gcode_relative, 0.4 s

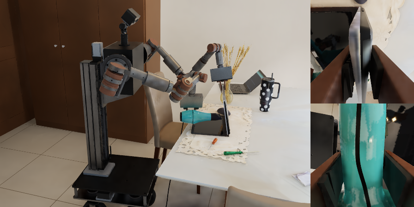R 493 76 85, -3 16 -99, 98 20 0, 39. L 699 248 224, 19 -26 -95, 98 0 20, 15. Base. Camera 636 -1884 873, -18 92 -34, 98 19 0

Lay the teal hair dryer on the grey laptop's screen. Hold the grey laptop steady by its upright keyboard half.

T1 G91 G1 X1.9 Y0.2 Z-3.5 A0.0 B0.0 C0.0 S0.0
T2 G91 G1 X0.0 Y0.0 Z0.0 A0.0 B0.0 C0.0 S0.0
